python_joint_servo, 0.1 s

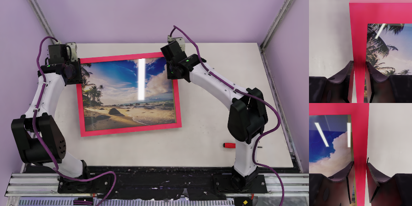R joints 36 112 98 -38 23 23, 429 -60 177, 69 3 -72, 8 -100 4, 21. L joints 7 89 74 -35 1 1, 396 354 182, 64 6 -77, 10 -100 0, 20. Camera -178 16 968, 50 1 -86, 0 -100 -1
right.servo_j([0.622, 1.949, 1.719, -0.664, 0.393, 0.396])
right.gripper.move(0.021)
left.servo_j([0.117, 1.557, 1.293, -0.605, 0.016, 0.019])
left.gripper.move(0.020)

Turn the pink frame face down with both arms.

right.servo_j([0.588, 1.660, 1.517, -0.371, 0.482, 0.257])
right.gripper.move(0.000)
left.servo_j([-0.007, 1.341, 1.211, -0.320, -0.093, -0.057])
left.gripper.move(0.000)
